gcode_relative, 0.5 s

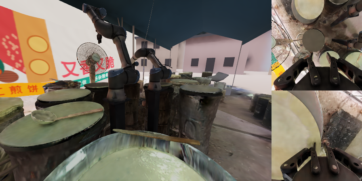R 731 -596 51, 0 0 -100, 65 -76 0, 32. L 588 71 555, 0 1 -100, -98 17 0, 52. Camera -667 684 288, 70 -68 -23, -69 -72 0

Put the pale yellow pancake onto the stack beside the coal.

T1 G91 G1 X-0.5 Y0.7 Z2.6 A-0.1 B-0.2 C-0.1 S0.0
T2 G91 G1 X0.0 Y0.0 Z0.0 A0.0 B0.0 C0.0 S52.2
